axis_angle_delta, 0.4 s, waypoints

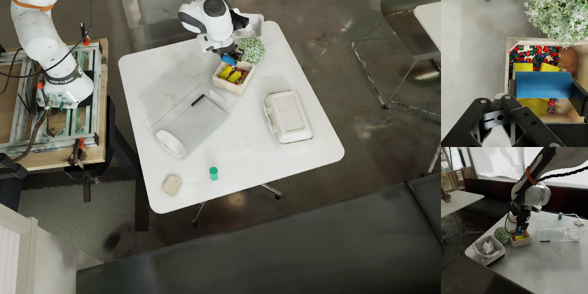R 626 35 117, 16 22 -96, 85 -53 2, 60. Camera 497 -901 1200, 4 45 -89, 99 -12 -2

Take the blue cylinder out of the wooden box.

position: -14.4 7.5 -2.8; rotation: 0.05 0.06 1.00 12.3; gripper: 2.0
